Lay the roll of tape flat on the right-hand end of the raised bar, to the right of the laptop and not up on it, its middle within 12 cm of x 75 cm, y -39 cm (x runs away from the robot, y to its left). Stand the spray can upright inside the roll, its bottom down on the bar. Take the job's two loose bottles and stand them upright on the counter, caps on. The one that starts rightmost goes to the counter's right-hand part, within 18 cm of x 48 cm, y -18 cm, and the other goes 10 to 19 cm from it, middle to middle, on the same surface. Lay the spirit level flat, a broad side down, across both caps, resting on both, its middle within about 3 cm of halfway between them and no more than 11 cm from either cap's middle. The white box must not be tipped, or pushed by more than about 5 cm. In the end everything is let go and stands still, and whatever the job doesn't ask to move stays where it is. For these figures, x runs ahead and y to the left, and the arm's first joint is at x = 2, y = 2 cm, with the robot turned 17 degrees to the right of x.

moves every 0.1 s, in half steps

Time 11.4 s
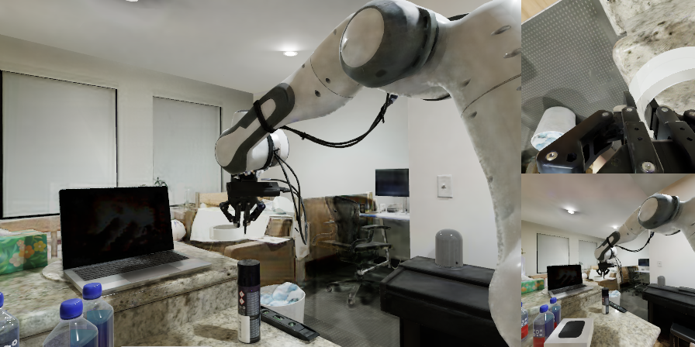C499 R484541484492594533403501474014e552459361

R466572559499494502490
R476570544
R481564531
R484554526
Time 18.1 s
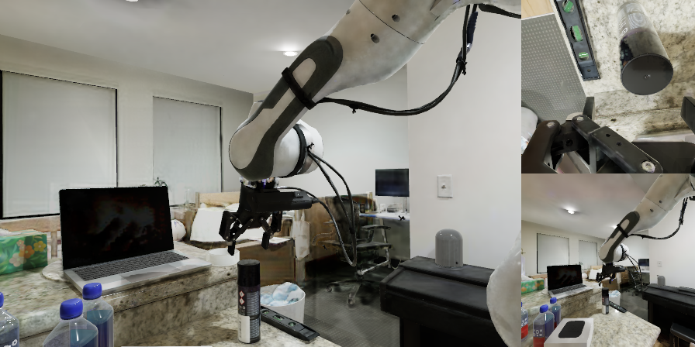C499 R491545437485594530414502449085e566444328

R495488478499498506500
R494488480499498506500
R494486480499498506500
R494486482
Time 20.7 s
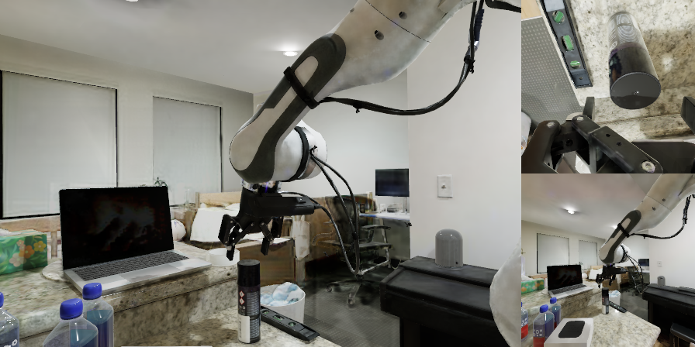C499 R491547433482594528415499448085e567443326

R500584504
R502572504
R503548502
R504530500
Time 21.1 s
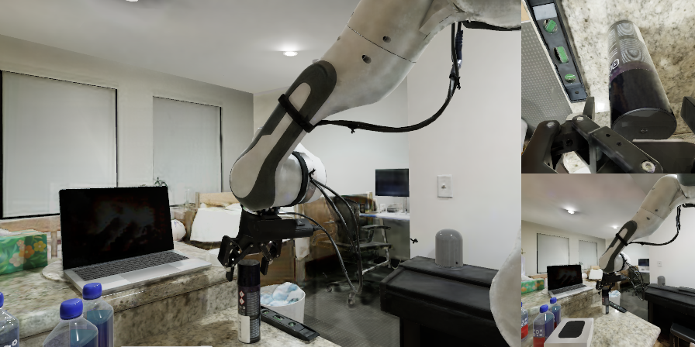C499 R490559434482595527415499447085e564444332

R504514500
R505506499
R505502499
R505502499
R505502499
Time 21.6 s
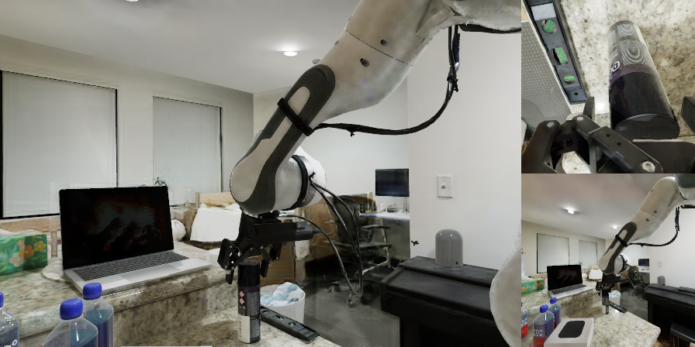C499 R490560434482594527416499446085e563445333

R507502497
R507502497503502499460
R507500497503502499460
R505498499501502498460
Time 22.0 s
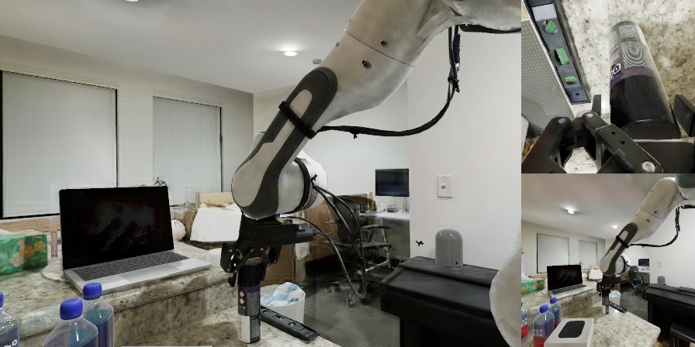C499 R490561434482594529415500447068e563445333

R505496499500502500460
R503496499500500500460
R504498498500500500460
R502502497498500499460
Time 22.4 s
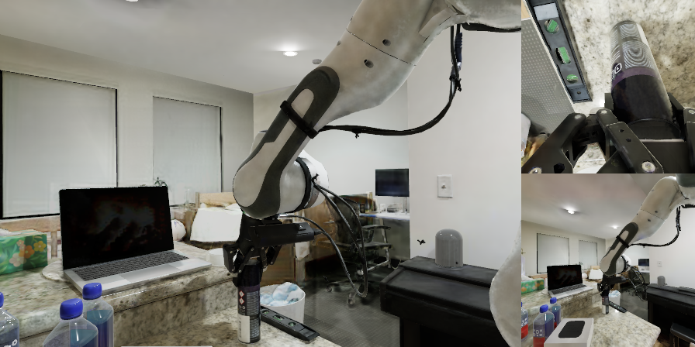C499 R491560434482594529415500447052e564445333

R502502497498500499460
R502502497498500499460
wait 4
R501482498
R501462498
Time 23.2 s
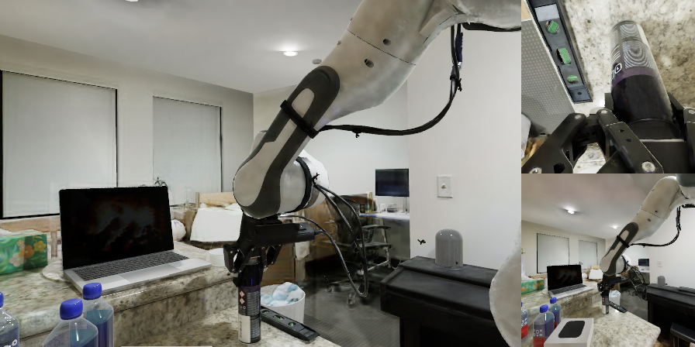C499 R491560434482594529415500448052e564445333

R499424497
R495390501
R490362505
R487348506
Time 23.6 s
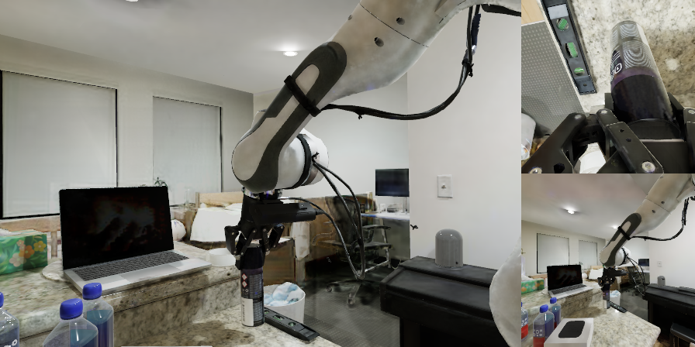C499 R493548433484595528414501449052e567443326

R488352504502496504490
R488360504502494504490
R487388506501494503490
R486410508501494503490
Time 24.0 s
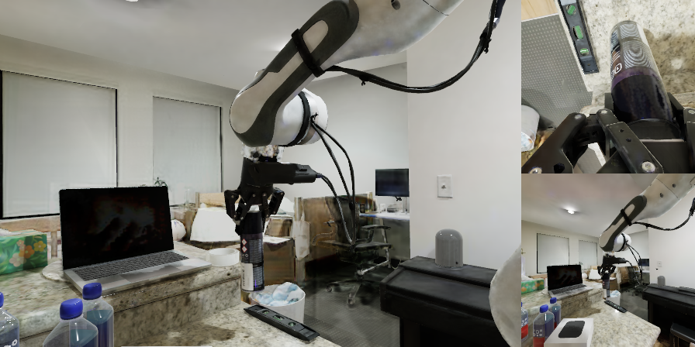C499 R493530432484594529414502449052e571443318

R485442510500494504490
R485464510500494504490
R487478511500494504490
R487484511500494504490
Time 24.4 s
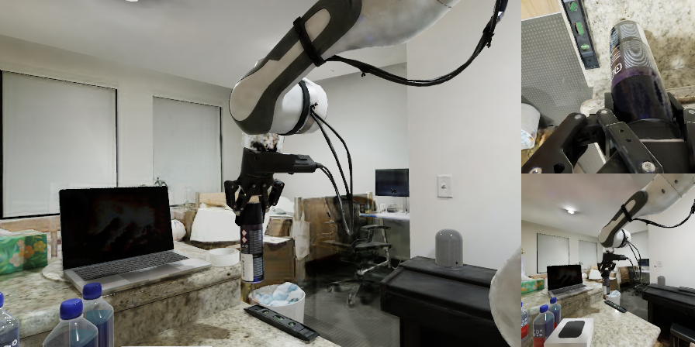C499 R493526433484594530414501449052e571443317

R485484510500494504490
R485484510500494504490
R486484508
R489490507
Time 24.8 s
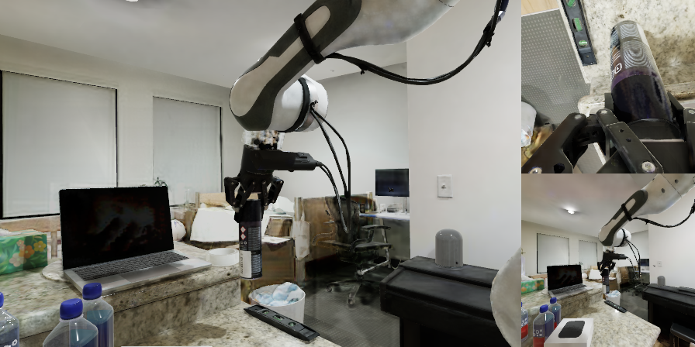C499 R492524433482594529415500448052e572443317

R492496505
R495502504
R496504502
R499504502
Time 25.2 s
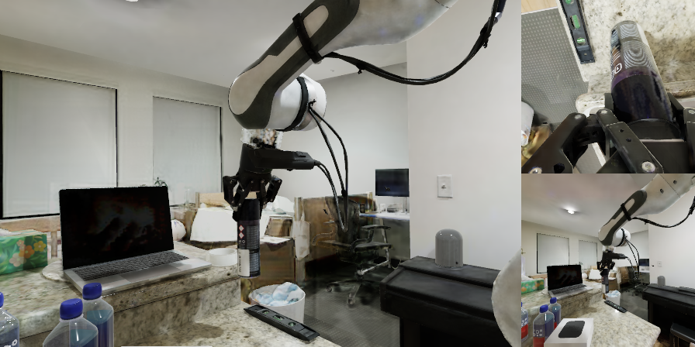C499 R491524434482594529415500447052e571443318

hold
hold
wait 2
R492496521
R484492542
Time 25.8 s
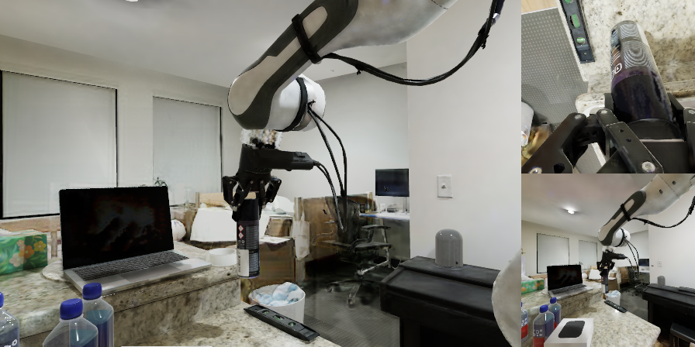C499 R490524435481594529415499447052e571443320

R473490568
R467492585
R467494592
R466496599
